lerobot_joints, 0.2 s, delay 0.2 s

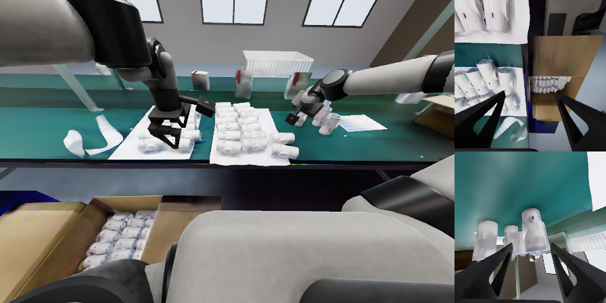R joints 27 145 53 -118 2 10 -56, 614 -302 95, 53 -41 -74, 72 68 14, 67. L joints -104 79 -82 -133 16 44 -79, 355 200 153, 3 1 -100, -100 1 -3, 89. Torso joints 400. Base. Camera 62 61 390, 69 -1 -72, 0 -100 2
{"right_j1.pos": 27.3, "right_j2.pos": 145.2, "right_j3.pos": 52.7, "right_j4.pos": -117.7, "right_j5.pos": 2.1, "right_j6.pos": 9.9, "right_j7.pos": -55.6, "right_grip.pos": 74, "left_j1.pos": -103.8, "left_j2.pos": 78.7, "left_j3.pos": -82.0, "left_j4.pos": -132.7, "left_j5.pos": 15.6, "left_j6.pos": 43.8, "left_j7.pos": -79.2, "left_grip.pos": 99, "t1.pos": 400.0, "forward.pos": 0.0, "left.pos": 0.0, "turn_left.pos": 0.0}

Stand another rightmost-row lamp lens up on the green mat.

{"right_j1.pos": 23.5, "right_j2.pos": 138.2, "right_j3.pos": 53.7, "right_j4.pos": -117.6, "right_j5.pos": 15.4, "right_j6.pos": 5.1, "right_j7.pos": -61.7, "right_grip.pos": 65, "left_j1.pos": -103.8, "left_j2.pos": 78.7, "left_j3.pos": -82.0, "left_j4.pos": -132.7, "left_j5.pos": 15.6, "left_j6.pos": 43.8, "left_j7.pos": -79.2, "left_grip.pos": 99, "t1.pos": 400.0, "forward.pos": 0.2, "left.pos": 0.0, "turn_left.pos": 0.0}
